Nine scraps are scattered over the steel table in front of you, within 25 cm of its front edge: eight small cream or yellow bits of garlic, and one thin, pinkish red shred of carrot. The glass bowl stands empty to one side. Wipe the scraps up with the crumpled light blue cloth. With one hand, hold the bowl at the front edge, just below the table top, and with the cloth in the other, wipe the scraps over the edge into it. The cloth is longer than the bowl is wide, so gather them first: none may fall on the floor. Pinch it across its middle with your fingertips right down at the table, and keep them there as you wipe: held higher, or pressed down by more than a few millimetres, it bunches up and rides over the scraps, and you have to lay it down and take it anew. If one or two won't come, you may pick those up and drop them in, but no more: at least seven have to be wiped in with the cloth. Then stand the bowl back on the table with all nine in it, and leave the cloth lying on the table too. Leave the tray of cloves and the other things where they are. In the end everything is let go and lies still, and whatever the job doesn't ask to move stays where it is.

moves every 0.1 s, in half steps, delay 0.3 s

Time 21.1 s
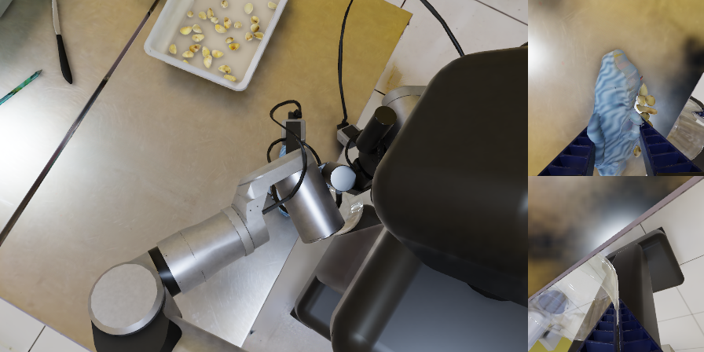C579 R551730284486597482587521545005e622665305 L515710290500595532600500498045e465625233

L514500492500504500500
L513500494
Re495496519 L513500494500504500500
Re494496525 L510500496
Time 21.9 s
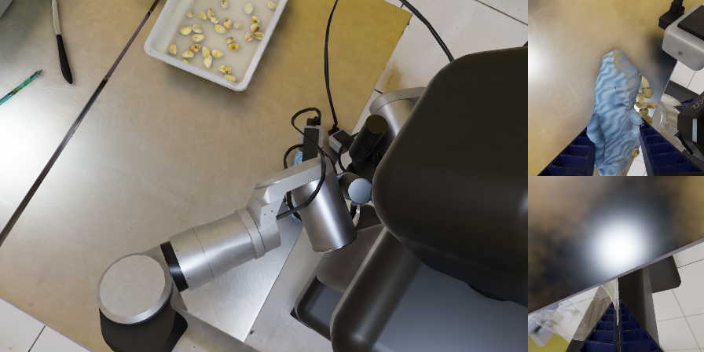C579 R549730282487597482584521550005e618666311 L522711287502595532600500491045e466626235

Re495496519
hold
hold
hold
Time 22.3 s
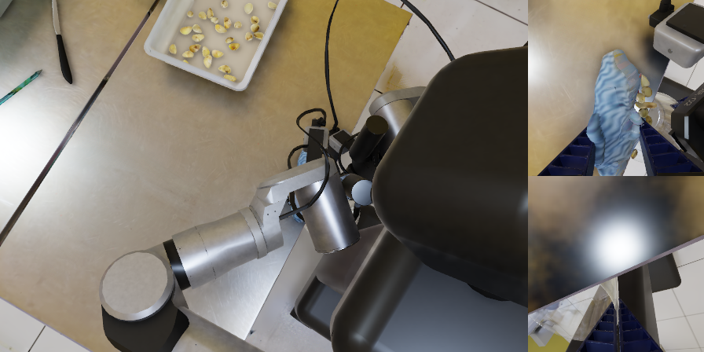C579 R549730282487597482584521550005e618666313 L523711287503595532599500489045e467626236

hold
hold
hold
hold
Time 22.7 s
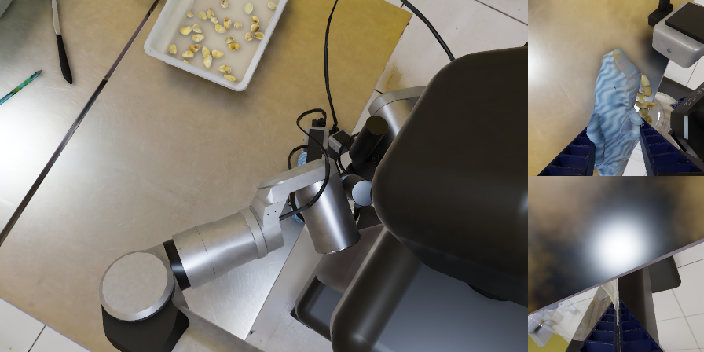C579 R549730282487597482584521550005e618666313 L523711287503595532599500489045e467626236

R510500513500506500496 L501498502500506500500
R519500523500512500496 L502498503500510500500
R527500533502516499496 L505500504500512500500
R526500531500516500496 L507500503500514500500
R521500522500512500496 L506500501500510500500
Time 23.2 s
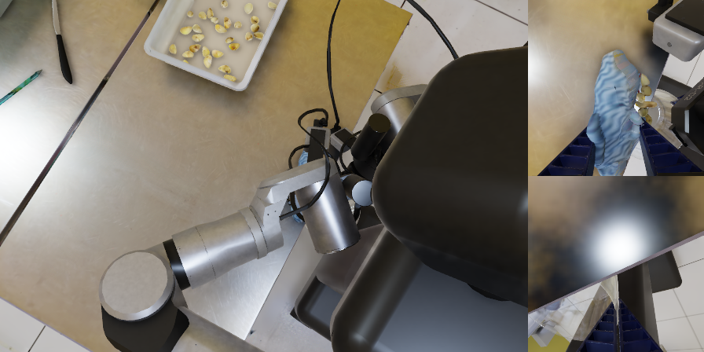C579 R550730284486597482585521548005e620664314 L524710287504595532599500486045e467626236

R515498517500510500496 L511500498500514500500
R511498514500508500496 L517500497500520500500
R509500511 L518500496499520498500
R502498503 L518500496499518498500
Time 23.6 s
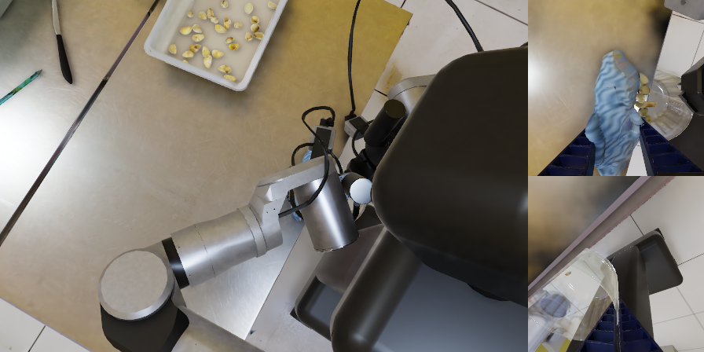C579 R555730289485597483590521539005e627659314 L525710287507595531597501477045e467625236

R500498500 L512500497500514500500
L508500497500508500500
L507500496500506500500
R500498500 L510500494500510500500
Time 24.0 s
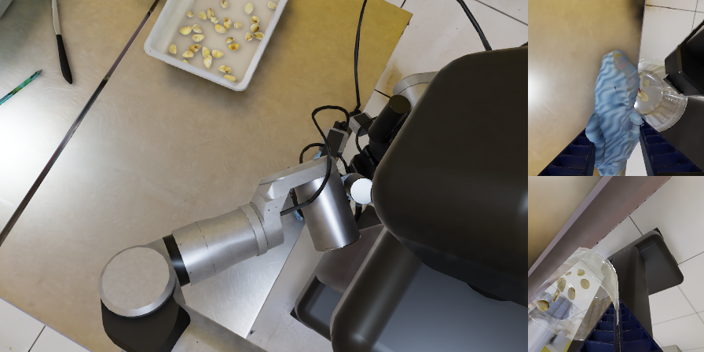C579 R556730290484597484591521537005e628657314 L528710286511595530593500464045e467624237

R499500498 L511500495499512498500
L511500495499510498500e501508497
L505500497e500510496
hold
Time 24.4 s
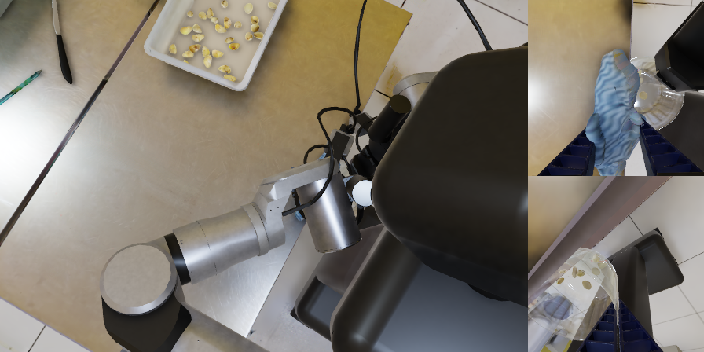C579 R556730290484597484591521537005e628657314 L530710285513595529591501458045e467623237

hold
hold
hold
R523500519 L491498508
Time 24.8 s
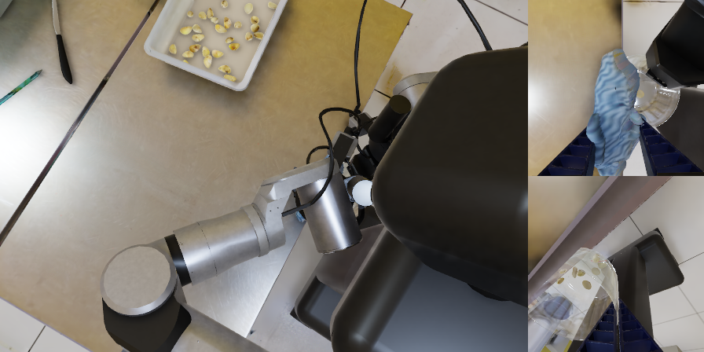C579 R556730290484597484591521537005e629657314 L531711285514595528589500455045e467624237

R545500538 L478496514
R549500545 L473496514
R546498544 L467498518
R552498546 L457498522
R551502544 L454498521
R551502544 L458498507501496502500
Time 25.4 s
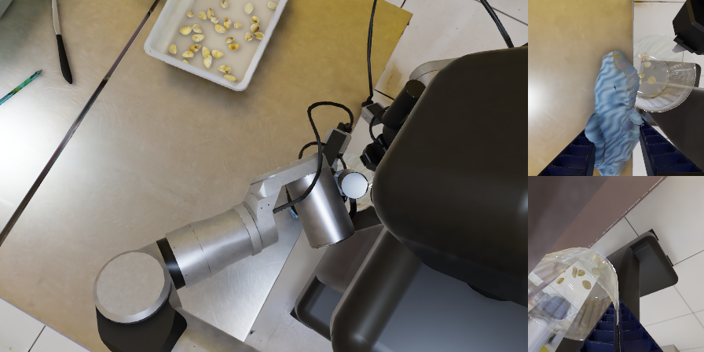C579 R564730297484597484590521537005e636648317 L527710287515595528589500454045e466623235

R553500547 L458498493500492500500
R550500547 L461500486500492500500e483504461
R546486544e518442503 L459502471500488500500e480508449
R546472547e517432504 L452500461502484499500
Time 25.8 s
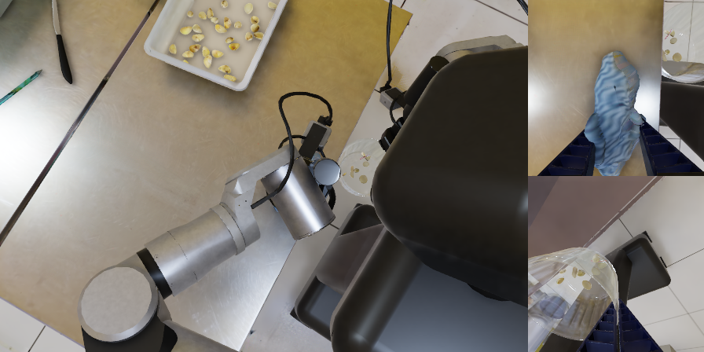C579 R574730305484597483590522537005e642634320 L518710289514595529590500456045e463620231

R532478537 L468500471500490500500
R520466528 L473500472499492498500
R513444525 L462500465499488498500
R510446524 L463502467500488500500
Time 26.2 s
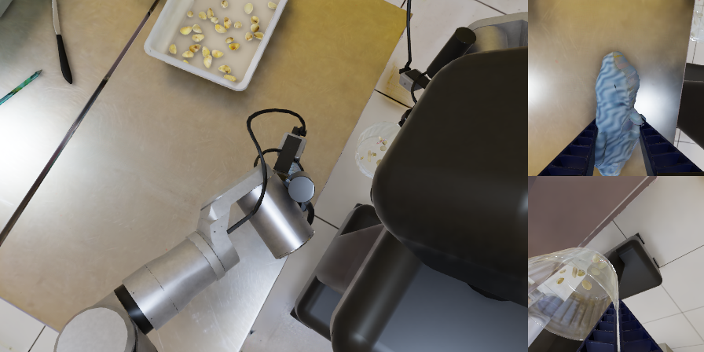C579 R583727314484597483591521537005e646621321 L509710283511595530593501464045e459620221

R510446524 L466502467500488500500
R511440526 L461502463500488500500
R511448526 L465502466500490500500e495502447
R513446525 L484500482e498508471
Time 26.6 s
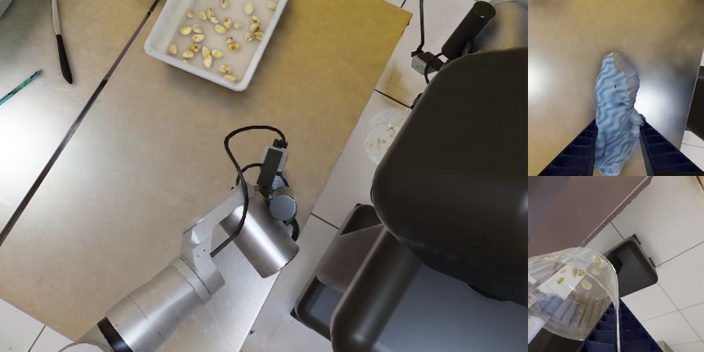C579 R586717318484597483591521536005e647610322 L502710277509595531596500471045e457619212

R513438525 L496498498
R509446525
R497450530e504494488
R485448533e499500503
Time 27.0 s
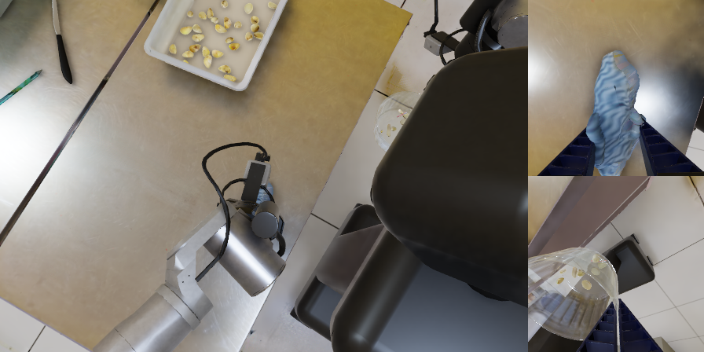C579 R589705323484597483591521536005e648602318 L496710272507595531597500477045e456619204

R458466538
R438486536
R445494525
R445498522
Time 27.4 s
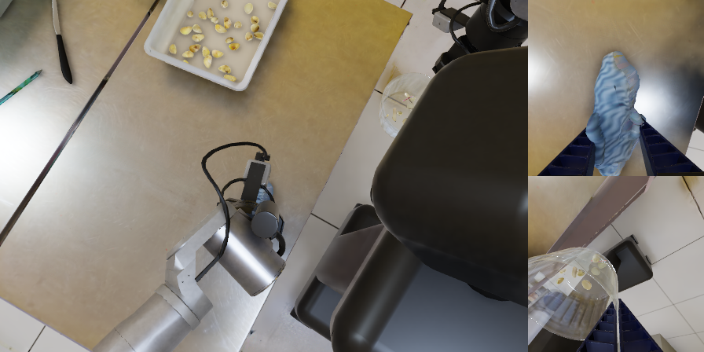C579 R587695328485597483591521536005e648599317 L496710272507595531597500477045e456619204

R437500523
R438500525
R441500522
R436500526e440490558
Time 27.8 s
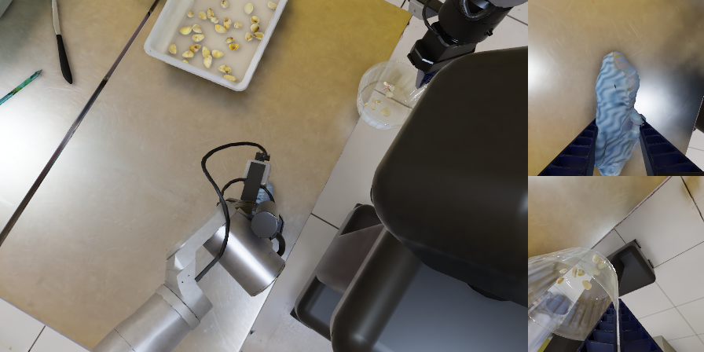C579 R575694333485597484591520536005e641599331 L496710272507595531597500477045e456619204

R440498525e442486550
R438498525
R439500524
R445500525
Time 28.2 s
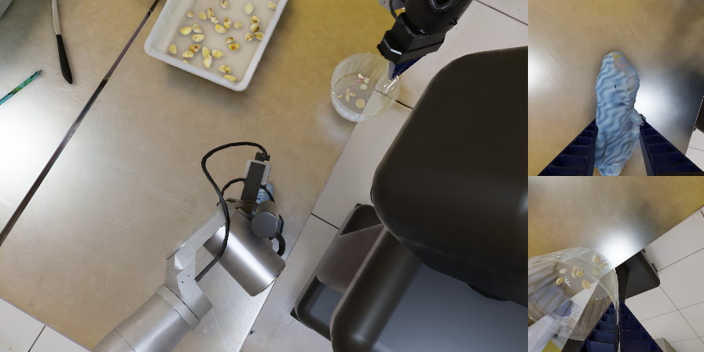C579 R562694338485597484591521537005e629596344 L496710272507595531597500477045e456619204

R466500517
R473502514
R472506512
R472506512
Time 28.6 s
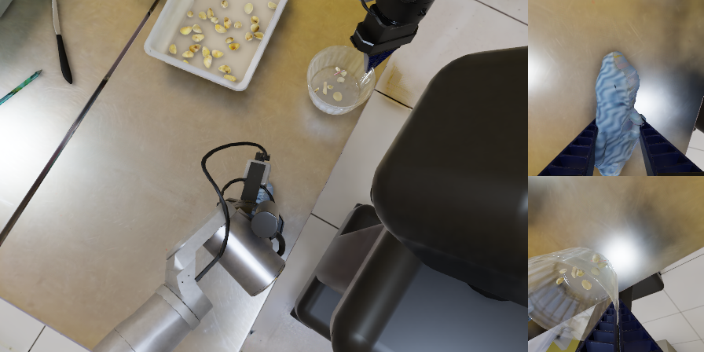C579 R552694342484597484591521537005e615590352 L496710272507595531597500477045e456619204

R480506510
R488502507
R493506504
R497510502
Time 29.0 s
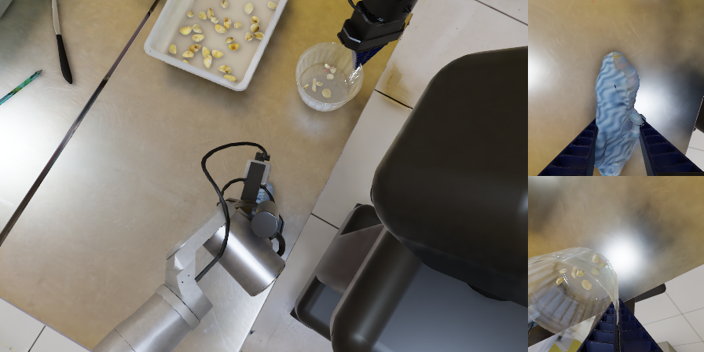C579 R546695344484597484591521537005e608587354 L496710272507595531597500477045e456619204

R498510501
R497510502
R497510502
R498508501
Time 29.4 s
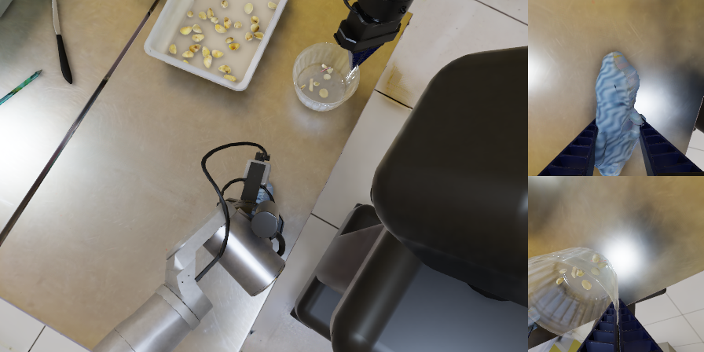C579 R545697344484597484591521537005e605587355 L496710272507595531597500477045e456619204

R498504501
R497502502
hold
hold
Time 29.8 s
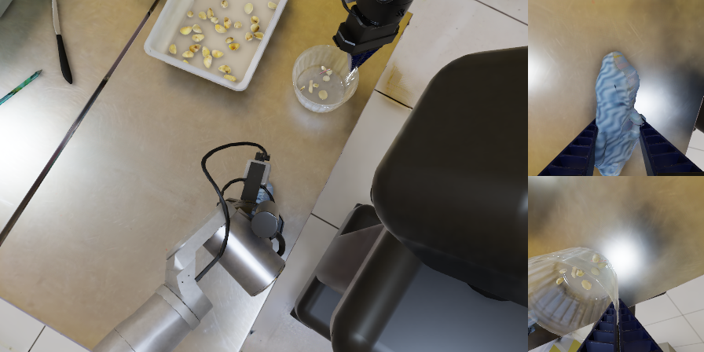C579 R545699344484597484591521537005e603586355 L496710272507595531597500477045e456619204

hold
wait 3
R499500503500500500532 L500498500500500500527
R499500503500500500532 L500496500500500500527
R499500503502500499522 L501474502500500500515
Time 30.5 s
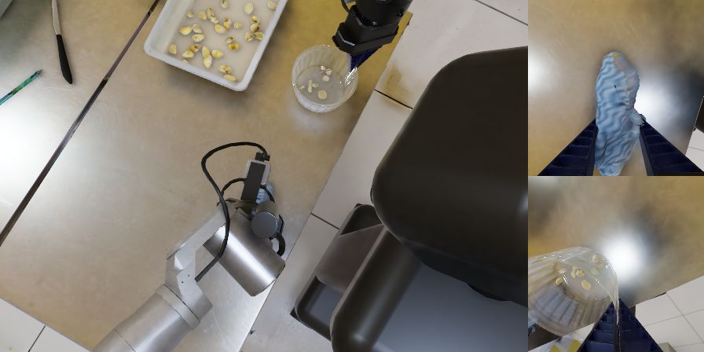C579 R545699344484597484591521537005e603586355 L496710272507595531597500477045e456619203

R501500502 L501452502
R505478504 L499434506
R507454507 L499426503
R501444509 L498420504
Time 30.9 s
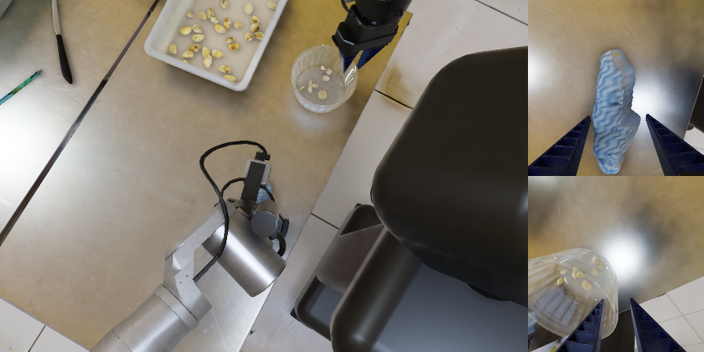C579 R545699344485598484591520536035e604586355 L496706272508595531597500477072e455616203

R501444509 L498420504
R500458507 L499454506e501486494
R498472504 L499486506e499508498
R499482503
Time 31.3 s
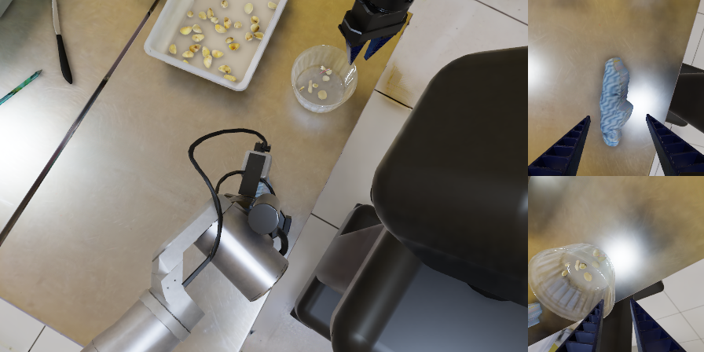C579 R547690346485598484591519537035e611588353 L497691271508595530597499477072e455607202

R499486503
R499486503
R498486504
R498488504
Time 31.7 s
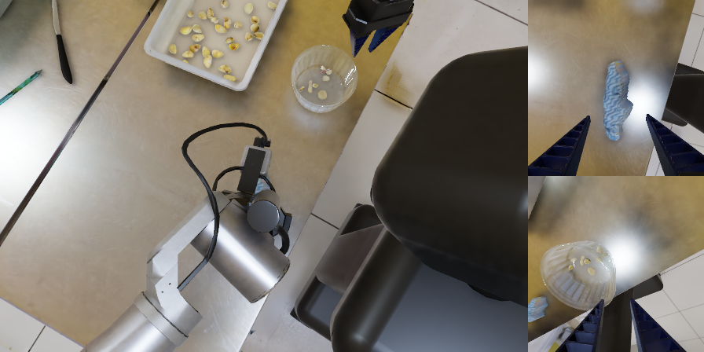C579 R548685346485598484591520537035e615590352 L496687272507595531597500477072e455606201

R498488504
R499490503
R498494504
R498498501
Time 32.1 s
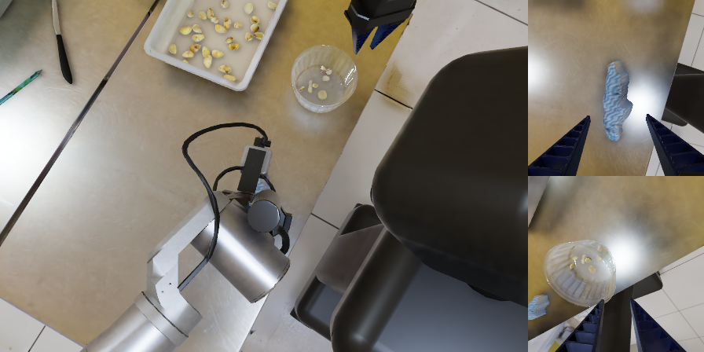C579 R548683347485598484591520537035e616590351 L496687272507595531597500477072e455606201

hold
hold
hold
hold
